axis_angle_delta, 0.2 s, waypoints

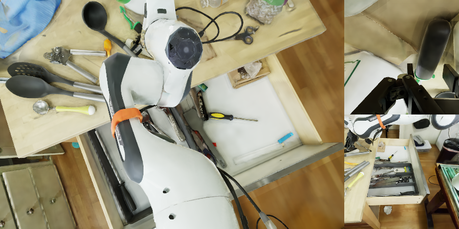R 901 -188 30, 64 12 -76, -43 88 -22, 47. Camera 533 -155 622, 15 -5 -99, -32 -95 0

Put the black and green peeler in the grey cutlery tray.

position: 1.1 0.0 -0.7; rotation: -0.53 -0.81 0.25 1.9; gripper: 4.7
